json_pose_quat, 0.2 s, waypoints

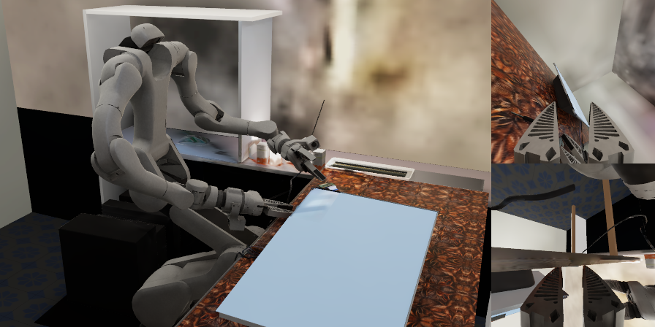R 523 -27 15, 82 51 -26, -53 85 -1, 50. L 576 118 125, 64 -77 2, -38 -30 88, 79. Camera 961 -1667 803, -32 88 -34, 94 34 0
{"right": {"position": [0.523, -0.027, 0.015], "rotation": [0.585, -0.221, 0.763, 0.166], "gripper": 0.050}, "left": {"position": [0.576, 0.118, 0.125], "rotation": [0.588, 0.698, 0.068, 0.403], "gripper": 0.079}}

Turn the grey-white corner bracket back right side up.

{"right": {"position": [0.525, -0.027, 0.016], "rotation": [0.585, -0.220, 0.763, 0.165]}, "left": {"position": [0.602, 0.114, 0.111], "rotation": [0.551, 0.720, -0.074, 0.415], "gripper": 0.069}}
